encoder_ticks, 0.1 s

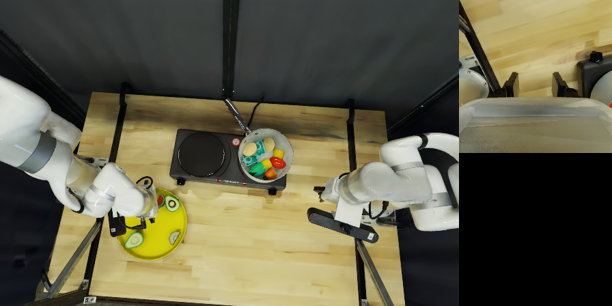R joints 11 -51 -21 1 71 -65, -45 -303 201, 0 0 -100, 26 96 0, 46. L joints -19 -17 -17 12 39 -223, -66 271 53, 15 5 -99, -95 -26 -16, 45. Camera -204 3 1084, 31 1 -95, 7 -100 1
2169,1468,1814,2055,2861,1314,46,1833,1853,1859,2182,2493,-491,45

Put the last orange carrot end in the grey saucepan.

2169,1468,1814,2055,2861,1314,46,1827,1820,1851,2173,2529,-485,37
